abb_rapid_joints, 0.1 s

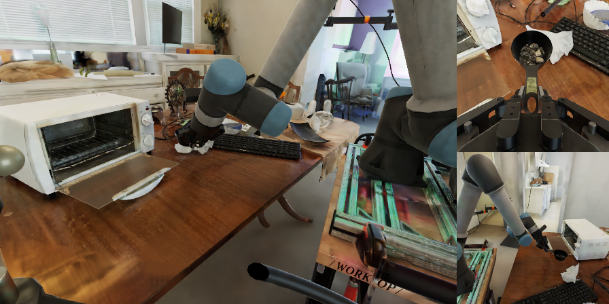R joints -171 -60 126 -181 -124 50, 543 82 112, 44 -50 -75, -75 -66 0, 19. Camera 287 674 374, 23 -88 -41, -96 -28 4
MoveAbsJ [-170.8,-60.0,126.0,-181.1,-124.5,50.2], vmax, fine, tool0;
g_MoveTo 19.0;

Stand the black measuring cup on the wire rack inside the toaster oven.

MoveAbsJ [-172.0,-60.4,127.3,-188.6,-119.2,38.4], vmax, fine, tool0;
g_MoveTo 0.0;
